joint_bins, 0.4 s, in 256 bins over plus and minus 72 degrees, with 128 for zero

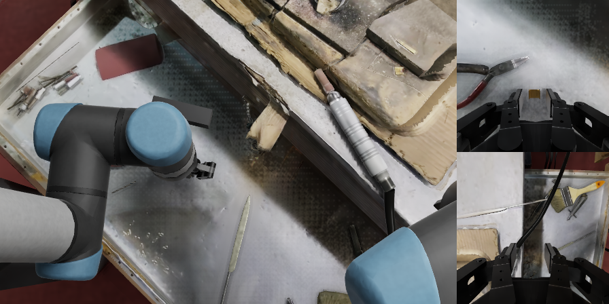R joints -200 -102 108 -96 -90 72, 420 -237 362, 0 -1 -100, -100 3 0, 37. L joints -232 -77 150 -162 -90 -81, 295 69 23, 0 1 -100, 48 -88 -1, 31. Camera 246 -93 950, 14 12 -98, 67 -74 0

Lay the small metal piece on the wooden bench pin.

128 128 128 128 128 128 112 128 128 128 128 128 128 84
